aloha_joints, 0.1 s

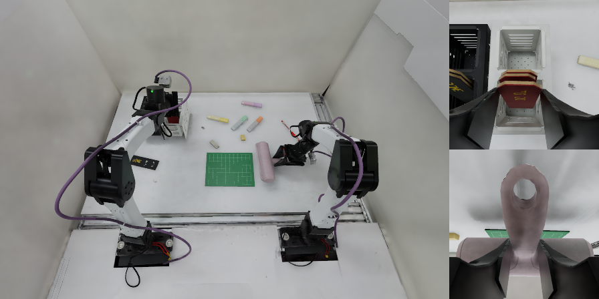R joints -5 104 66 -55 -20 84, 306 -236 54, -1 34 -94, -100 -2 0, 29. L joints -12 105 82 -6 -5 -3, 526 227 181, 87 -5 -50, -7 -100 -1, 49. Camera -110 19 852, 52 -3 -85, -4 -100 0
[-0.204, 1.841, 1.430, -0.112, -0.091, -0.051, 0.56, -0.088, 1.814, 1.148, -0.952, -0.348, 1.471, 0.33]

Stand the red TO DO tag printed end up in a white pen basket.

[-0.208, 1.840, 1.355, -0.007, -0.109, -0.046, 0.43, -0.088, 1.814, 1.148, -0.952, -0.348, 1.471, 0.00]
